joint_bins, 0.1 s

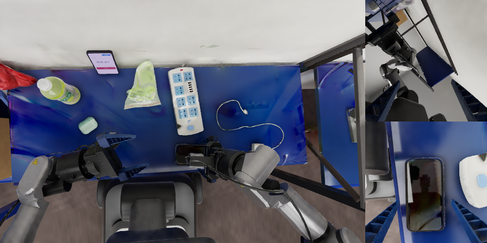R joints 1 -56 28 -126 127 -70 44, 198 -179 40, 2 34 -94, 100 -5 0, 92. L joints 8 28 -21 -91 -39 -70 -117, 234 32 224, 24 -94 25, 82 33 47, 94. Camera 297 -15 870, 3 -12 -99, 0 -99 12

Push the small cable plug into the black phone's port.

125 122 128 120 125 125 136 132 128 128 128 128 128 128 128 241
